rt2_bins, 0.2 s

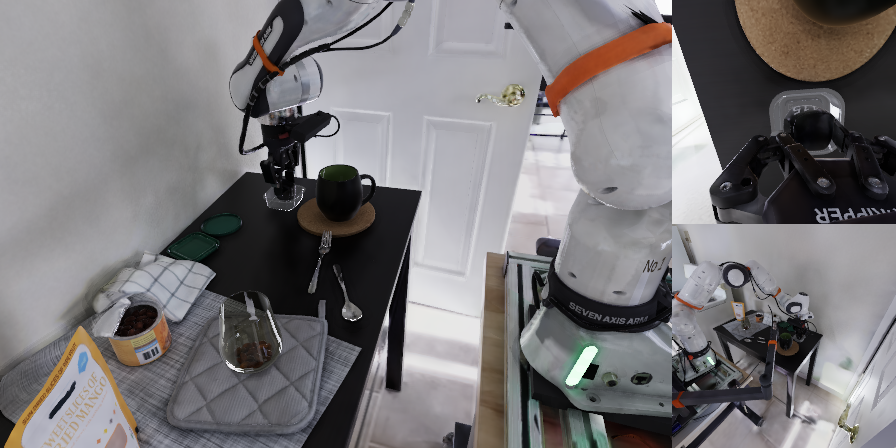R 603 -342 47, 0 0 -100, 11 99 0, 48. Camera 168 501 541, 29 -79 -54, -95 -32 -4

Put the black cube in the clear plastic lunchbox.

0 128 128 128 128 128 128 229
